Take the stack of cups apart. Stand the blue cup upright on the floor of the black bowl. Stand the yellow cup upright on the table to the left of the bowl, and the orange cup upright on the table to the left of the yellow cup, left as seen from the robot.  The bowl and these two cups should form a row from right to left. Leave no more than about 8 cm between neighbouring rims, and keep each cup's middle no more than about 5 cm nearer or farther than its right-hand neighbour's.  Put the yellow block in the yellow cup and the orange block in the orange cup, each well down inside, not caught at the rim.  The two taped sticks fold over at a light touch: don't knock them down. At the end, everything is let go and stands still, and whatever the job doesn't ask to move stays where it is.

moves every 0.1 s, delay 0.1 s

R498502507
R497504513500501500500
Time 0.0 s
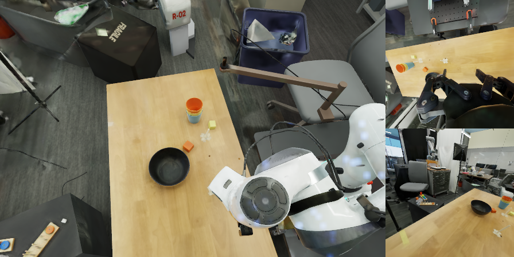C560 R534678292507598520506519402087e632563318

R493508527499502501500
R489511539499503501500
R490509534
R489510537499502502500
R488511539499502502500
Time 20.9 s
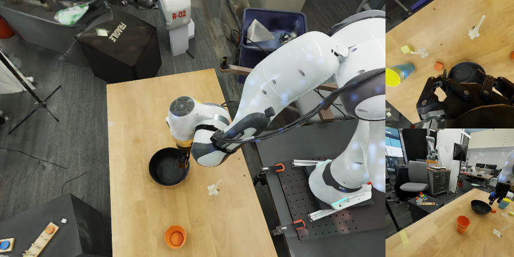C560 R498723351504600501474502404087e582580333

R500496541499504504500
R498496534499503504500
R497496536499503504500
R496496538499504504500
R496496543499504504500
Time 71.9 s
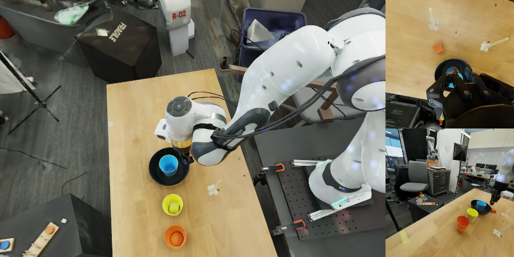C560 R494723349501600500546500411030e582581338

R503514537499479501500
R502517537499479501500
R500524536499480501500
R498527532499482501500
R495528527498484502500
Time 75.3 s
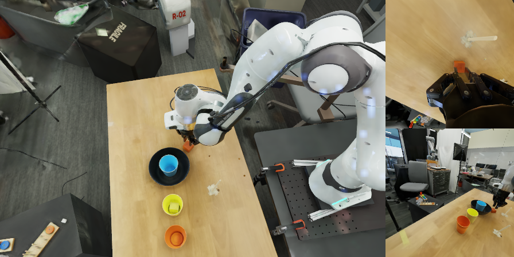C560 R498740374500600500579500438030e577592354

R501509499500502500530
R500513499500502500527
R500516499500502500519
R500518499500502500510
R499519500
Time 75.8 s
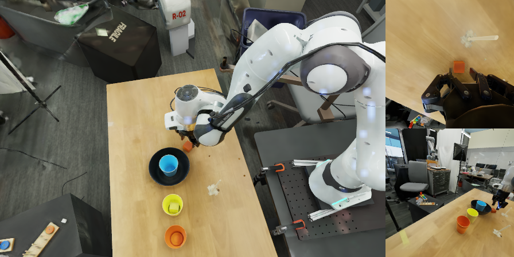C560 R498741373500600499579500438059e577593354

R499518500
R498518501
R497516501
R496513502
R495510502
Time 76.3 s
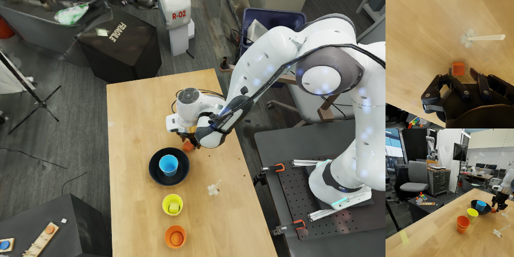C560 R499745373500600499579499439060e576595355

R495509502
R495508502
R495508502
R496507501
R497506500
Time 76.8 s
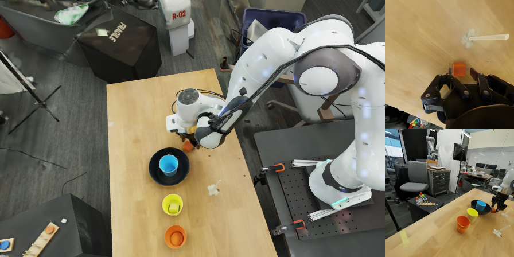C560 R498746373500600499578500438060e575596355

R498503499
hold
hold
R501498501
R501498501
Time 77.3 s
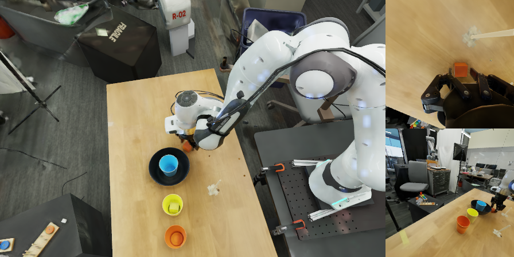C560 R497748373500600500578500437060e574597355

R501499500
R501499500
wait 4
R501498500500500500460
R501498500500500500460
R501498500500500500460
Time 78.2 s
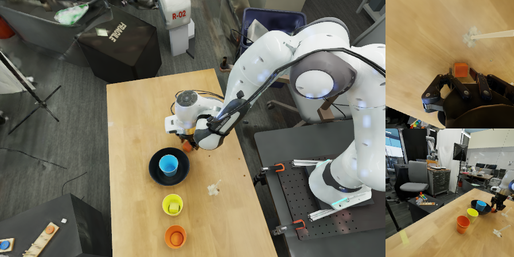C560 R497748373500600500578500437053e574597355

R501498500500500500460
R501498500500500500461
R501498500500500500464
R501491500500500500464
R501483500500500500464
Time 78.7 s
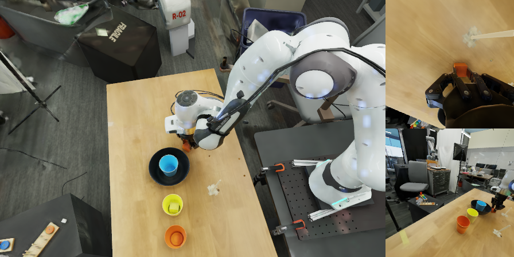C560 R497747373500600500578500437036e574597355

R502468499
R504456498
R507441493499501498490
R509430488498502497490
R510439475498504497490
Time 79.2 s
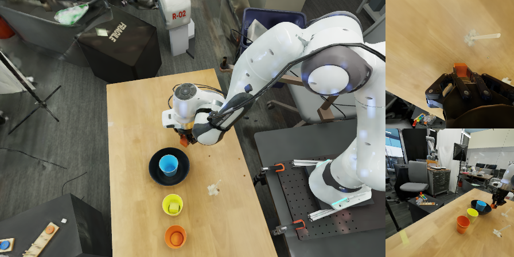C560 R495736375498600502578503437036e578591352

R510452462497505498490
R509466453497506498490
R510481460497505498490
R508487459497506497490
R506490456498508497490
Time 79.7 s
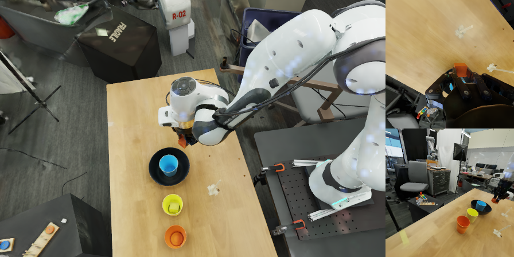C560 R494720364498600502575503434036e586581345

R504489451498509498490
R504491459498507498490
R505491458498507498490
R505491457498508498490
R504491452498509498490
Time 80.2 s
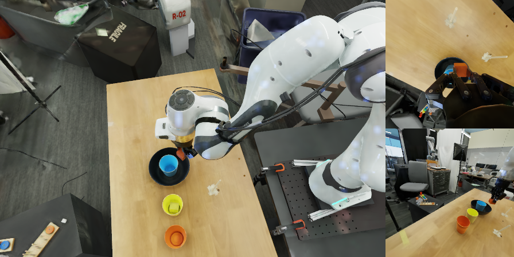C560 R493717350498600502570503428036e586579340

R505493460498507497490
R505494459498508497490
R504494457498509497490
R503495452498510498490
R504495460498507498490
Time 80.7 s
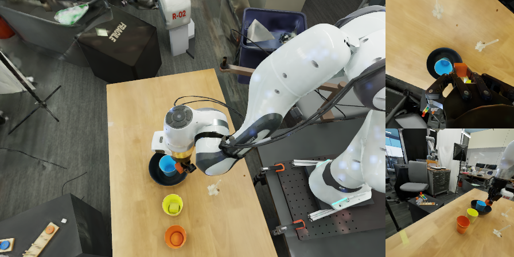C560 R491716335498600502563503423036e586578335

R504496459498507498490
R503496458498508497490
R502497453498510497490
R502497462498508497490
R500498460498508497490
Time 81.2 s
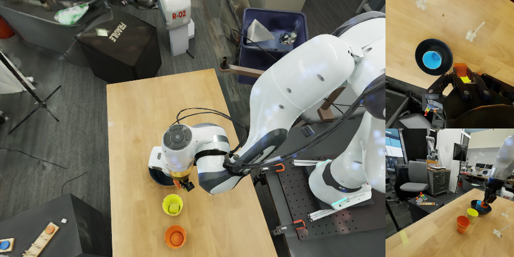C560 R491715320498600501556502417036e585578330

R499499459498508497490
R497500453499509497490
R497501461499507497490
R496504459499507497490
R495508458499507497490
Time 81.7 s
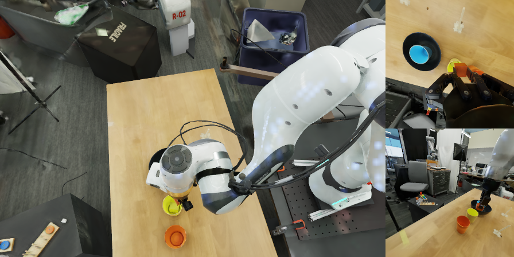C560 R490714305497600501549502413036e584578325

R494510454499508497490
R494510463499506497490
R494512464499505497490
R493512468500505497490
R493513469500505497490
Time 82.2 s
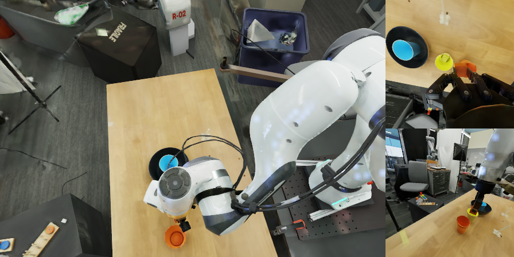C560 R489715291497600499543501410036e581580321

R494512471501504497490
R494512476501504497490
R495510484501503497490
R495511489501502497490
R496511492501502497490
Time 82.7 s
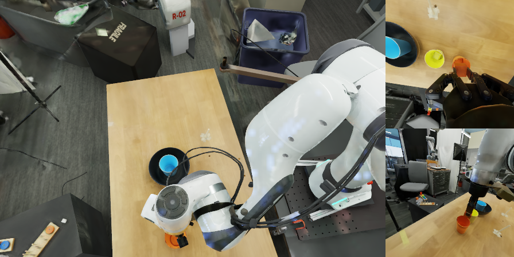C560 R488718282497600499539500408036e578583318

R496512492501502497490
R497512491501502497490
R497512490501501497490
R497512490501501497490
R497511492501501497490
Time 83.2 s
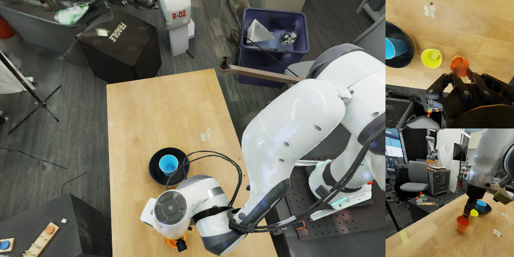C560 R488720279498600499537499407036e576584317

R497510494502501498490
R497508496
R498506497
R498505498
R498505498
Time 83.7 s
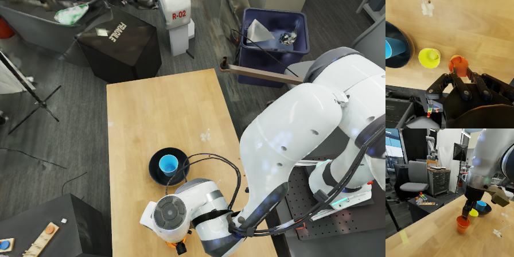C560 R487721278498600499537500407036e575585316

R498505499
R498504499
R499503499
hold
hold
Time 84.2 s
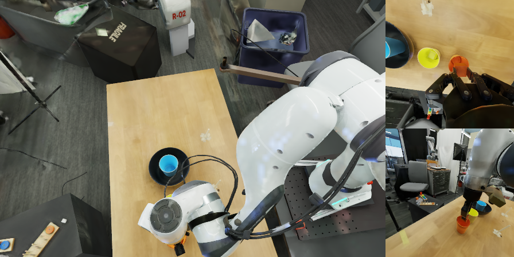C560 R487723277500600500537500407036e574587316

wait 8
R501506501
R501514502
R501522501
R501528500
R499528498
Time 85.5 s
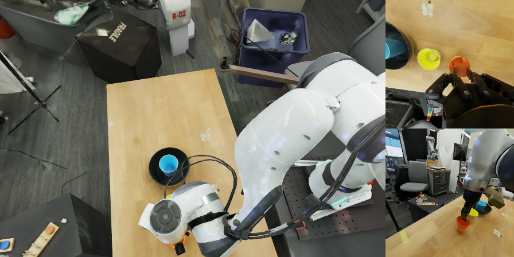C560 R487725278501600501537501407036e573588316

R496525496
R494518496498500502490
R493514496498500502490
R492513496498500502490
R492513496498500502490
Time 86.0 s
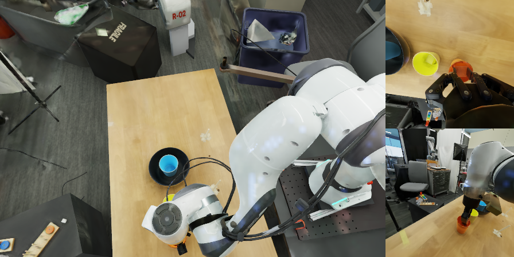C560 R489732279502600502537501407036e570591315

R492515496498500503490
R493516496498500503490
R493515496498500503490
R493511495498500502490
R493508495498500502490
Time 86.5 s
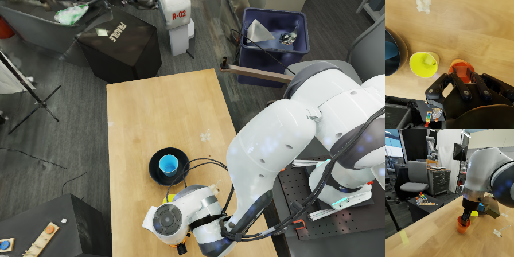C560 R489735279502600502537501407036e569593315

R493506496498501502490
R493505496498500502490
R494505496498500502490
R495505497
R496504498
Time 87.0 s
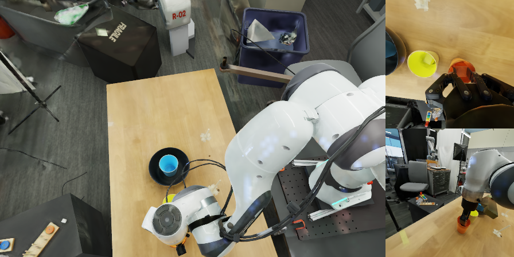C560 R487736278501600501537500407036e568594315

R498502499
hold
hold
hold
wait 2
R501499500500500500514
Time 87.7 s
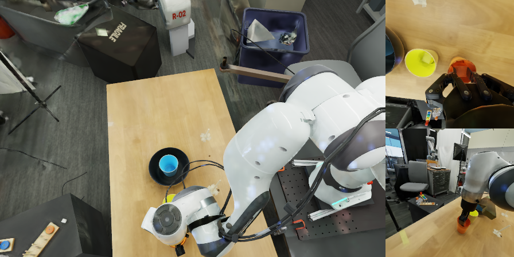C560 R487737278500600500537500407036e567595315

hold
hold
R501499500500500500496
hold
hold
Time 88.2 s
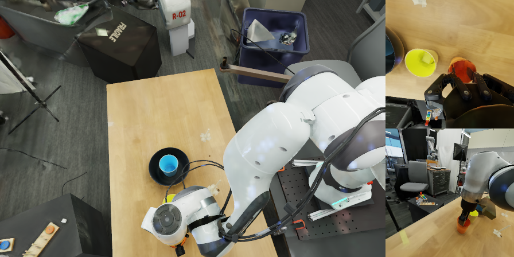C560 R487737278500600500537500407041e567595315

hold
hold
hold
R500500500
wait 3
R500493500
R500486500
R500473500
R502461500
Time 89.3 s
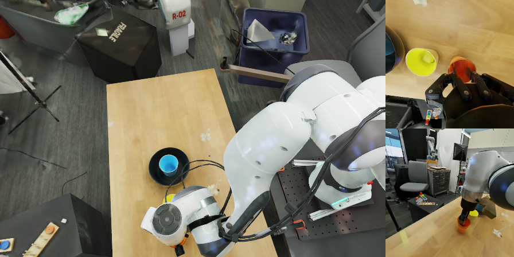C560 R486735277499600500537500407037e568594315

R505447501
R509437502
R511442504500500497500
R513450505500500496500
R515470506500500496500
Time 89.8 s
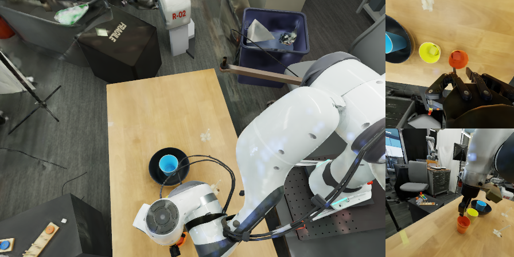C560 R483717276497600500536501407037e574586315

R514486505499500496500
R513496505499499496500
R512501504499499496500
R511500504499500496500
R510499503499500496500
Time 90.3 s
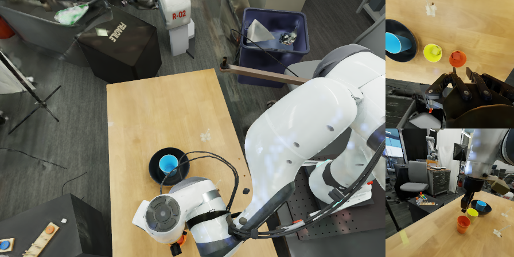C560 R484712277498600501536501407037e578583316

R508498503
R505498502
R503498501
R502498500
hold
